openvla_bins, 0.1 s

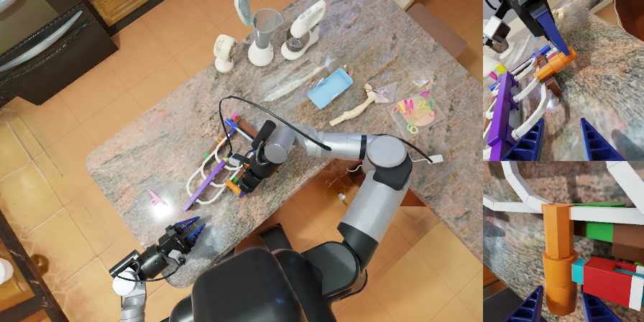R 4 117 905, -45 57 69, 49 -49 72, 35. L -144 215 868, 78 -58 24, 47 79 39, 35. Camera 960, 0 -17 -99

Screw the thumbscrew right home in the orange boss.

128 128 127 139 137 127 86 128 128 128 128 128 128 85
